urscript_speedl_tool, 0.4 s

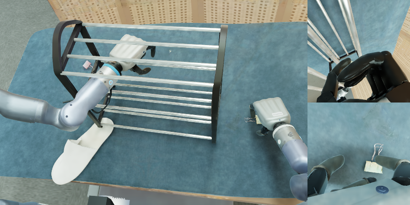R 198 855 387, -20 98 3, -14 -5 99, 47, tips 8 99 121, 0 140 140, -12 84 85, -29 82 72, -45 83 62. L -124 667 541, 54 83 15, 36 -39 85, 35, tips -5 90 120, 9 122 145, 21 81 96, 34 87 76, 51 86 67. Camera 893, -14 85 50, 99 17 0

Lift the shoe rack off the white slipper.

speedl(in_tool([0.076, -0.087, -0.012, -0.13, 0.04, -0.14]), a=5) # right
rq_move(116) # right
set_thumb([0.000, 0.000, 0.000]) # right
set_index([0.000, 0.000, 0.000]) # right
set_middle([0.000, 0.000, 0.000]) # right
set_ring([0.000, 0.000, 0.000]) # right
set_little([0.000, 0.000, 0.000]) # right
speedl(in_tool([-0.009, -0.071, -0.053, -0.05, -0.05, 0.15]), a=5) # left
rq_move(140) # left
set_thumb([0.000, 0.000, 0.000]) # left
set_index([0.000, 0.000, 0.000]) # left
set_middle([0.000, 0.000, 0.000]) # left
set_ring([0.000, 0.000, 0.000]) # left
set_little([0.000, 0.000, 0.000]) # left
